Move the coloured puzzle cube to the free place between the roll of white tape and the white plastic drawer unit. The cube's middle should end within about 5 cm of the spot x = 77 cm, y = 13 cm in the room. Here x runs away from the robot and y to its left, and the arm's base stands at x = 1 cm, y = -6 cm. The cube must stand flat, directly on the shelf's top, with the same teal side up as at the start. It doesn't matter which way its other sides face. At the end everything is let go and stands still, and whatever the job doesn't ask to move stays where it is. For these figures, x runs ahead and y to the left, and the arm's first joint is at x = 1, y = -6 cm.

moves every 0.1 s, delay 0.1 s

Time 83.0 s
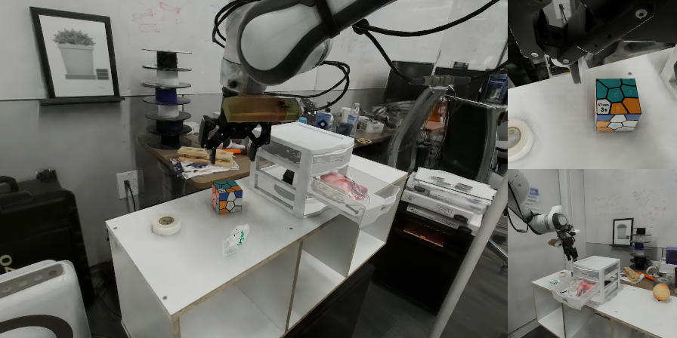C524 R491559393492598518408499460088e593460318

R500502502
R499502502
R498501501
R498501501
R498501501
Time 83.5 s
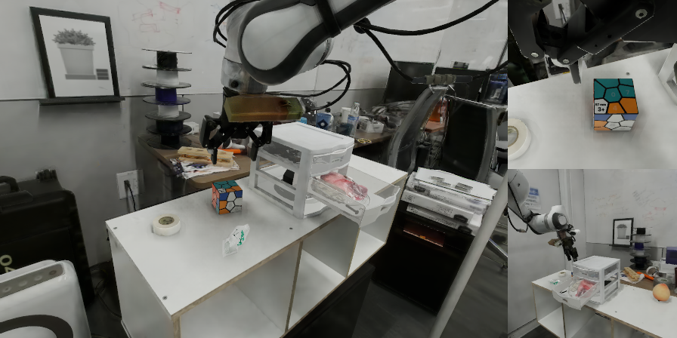C524 R492559394492598518408500460088e593459318

R498501501
R498501501
R498501501
R498501501
R498501501
R498501501
R498501502
R498501502
R498501502
R498500502
R498500502
R498500502
R498500501
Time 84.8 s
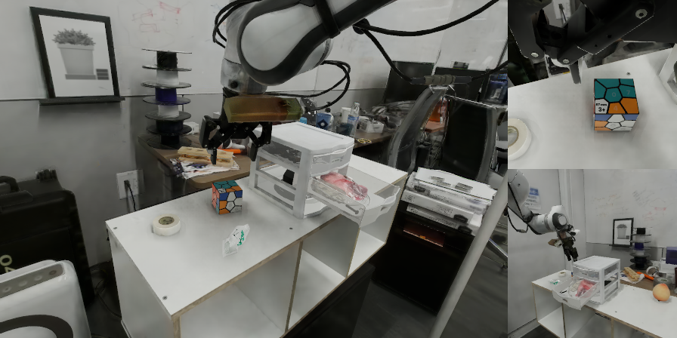C524 R492559394492598518409500460088e593460318

done
